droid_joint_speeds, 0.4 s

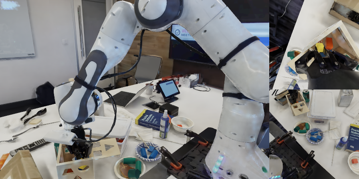R joints 31 46 4 -109 0 144 99, 455 327 101, -18 -6 -98, 89 40 -19, 29. Camera -105 556 632, 69 -65 -33, -68 -74 3

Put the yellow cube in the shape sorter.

[0.01, 0.00, -0.01, 0.00, 0.00, 0.00, 0.00, 0.49]
